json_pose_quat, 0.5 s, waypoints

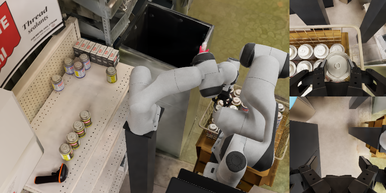R -331 -242 309, 1 1 -100, 100 -1 1, 85. L 381 -120 -143, -46 -1 -89, 12 99 -8, 40. Camera -913 -152 1762, 52 21 -83, 38 -92 0
{"right": {"position": [-0.331, -0.242, 0.309], "rotation": [0.002, 0.710, 0.705, 0.008], "gripper": 0.085}, "left": {"position": [0.381, -0.120, -0.143], "rotation": [0.233, -0.070, -0.970, 0.024], "gripper": 0.040}}

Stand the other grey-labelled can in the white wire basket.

{"left": {"position": [0.387, -0.125, -0.170], "rotation": [0.235, -0.070, -0.969, 0.024], "gripper": 0.025}}
